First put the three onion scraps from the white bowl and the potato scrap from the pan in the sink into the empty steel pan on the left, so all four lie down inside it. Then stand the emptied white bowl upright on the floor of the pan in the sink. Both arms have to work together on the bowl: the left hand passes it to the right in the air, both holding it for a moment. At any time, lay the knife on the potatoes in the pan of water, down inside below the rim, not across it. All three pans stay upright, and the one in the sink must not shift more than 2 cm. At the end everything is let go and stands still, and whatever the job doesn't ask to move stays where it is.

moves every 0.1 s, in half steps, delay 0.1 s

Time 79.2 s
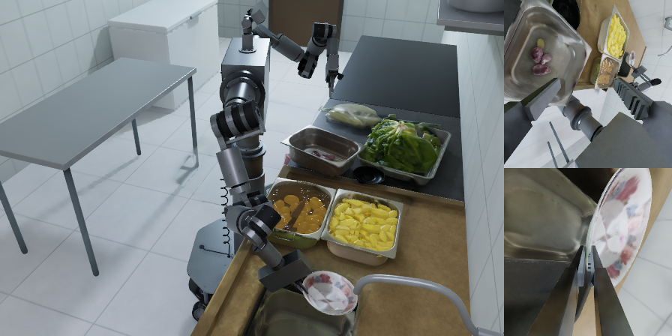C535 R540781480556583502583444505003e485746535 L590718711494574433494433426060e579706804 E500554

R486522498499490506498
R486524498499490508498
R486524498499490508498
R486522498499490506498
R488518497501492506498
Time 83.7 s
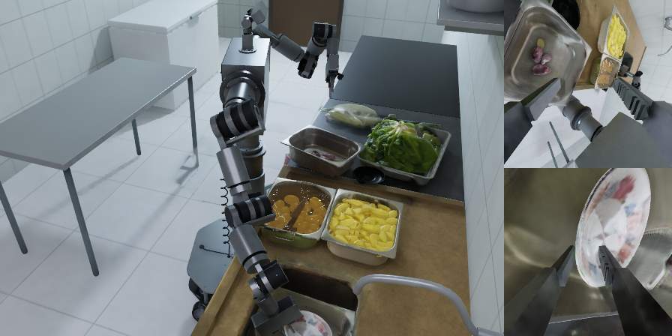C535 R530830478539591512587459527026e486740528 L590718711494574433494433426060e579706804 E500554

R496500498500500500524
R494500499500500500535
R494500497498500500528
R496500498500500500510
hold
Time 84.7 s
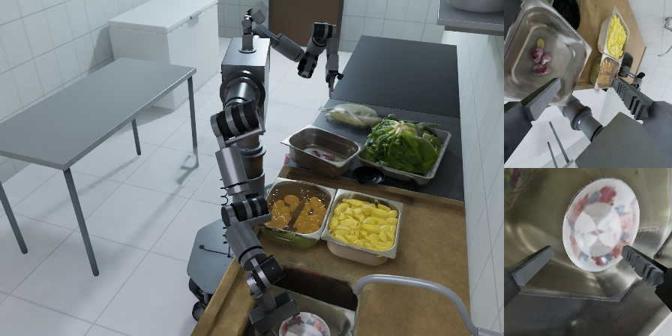C535 R527821477539591513587459528079e482740528 L590718711495574433494433426060e578706804 E500554

R477412494
R488410497
R496406498
R498406498
R498406498
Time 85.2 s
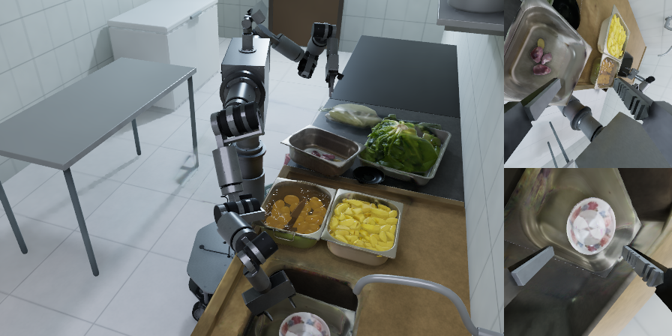C535 R523799476539591513587459527079e477739528 L590718711495574433494433426060e578706804 E500554

R498446498
R498486498
hold
hold
hold
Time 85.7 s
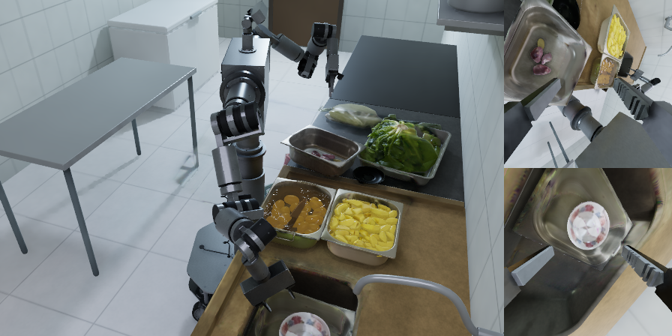C535 R521787476539591512587460527079e476737525 L590718711494574433494433426060e578706804 E500554

hold
hold
hold
hold
hold
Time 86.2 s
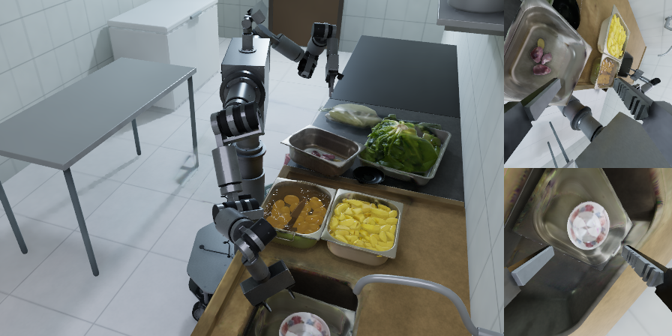C535 R521787476539591512587460527079e476737525 L590718711494574433494433426060e578706804 E500554

hold
hold
hold
hold
hold
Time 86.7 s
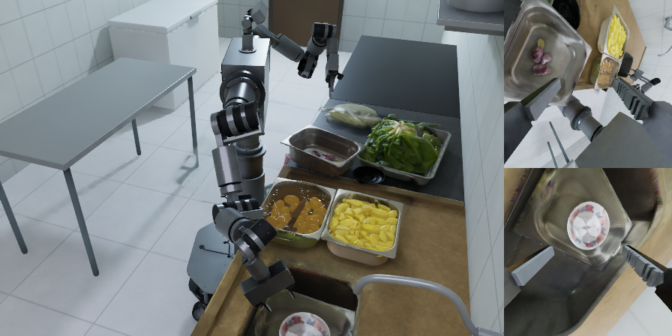C535 R521787476539591512587460527079e476737525 L590718711494574433494433426060e578706804 E500554

done
